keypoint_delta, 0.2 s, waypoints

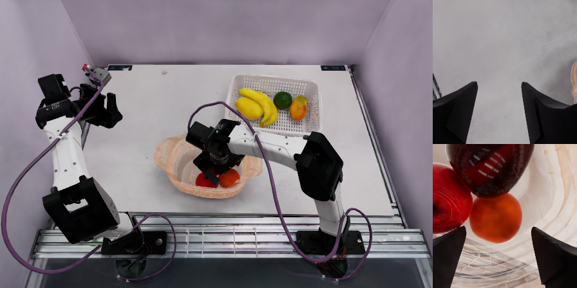R 17 849 416, -2 97 23, 71 -15 69, 82. L -338 694 545, 34 59 73, 91 0 -42, 59. Camera 933, -2 85 52, 100 2 0

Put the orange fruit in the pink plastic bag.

R499489499497501497502500504 L500499500504500499496500503
